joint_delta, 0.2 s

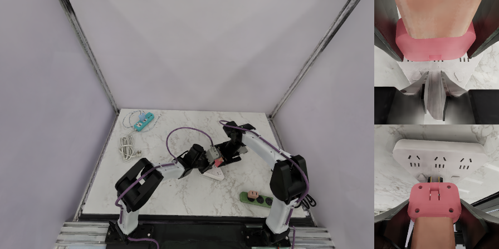R joints 20 114 92 -68 -11 88, 330 -105 106, -6 20 -98, -92 -40 -3, 65. L joints -43 112 60 16 22 14, 318 -71 60, 29 -79 -53, -93 -36 2, 16. Camera -41 72 876, 62 -1 -79, 2 -100 3

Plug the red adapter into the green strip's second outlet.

R479503526466505475459 L503494505490492507500
